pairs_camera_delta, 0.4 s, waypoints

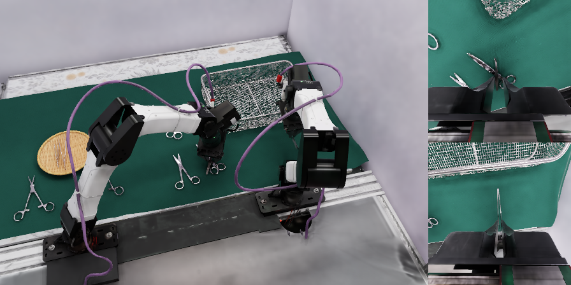R 241 -32 1194, 3 26 97, 98 -18 2, 7. L -7 47 1214, 9 26 96, 98 17 -14, 23. Camera 1008, 0 -62 -78

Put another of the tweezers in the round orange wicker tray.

R: position x=-26 y=-12 z=-16 rotation rx=+1.6 ry=+0.5 rz=+1.4 grip=-7 | L: position x=-3 y=+2 z=+6 rotation rx=+0.8 ry=-0.8 rz=+0.2 grip=-1
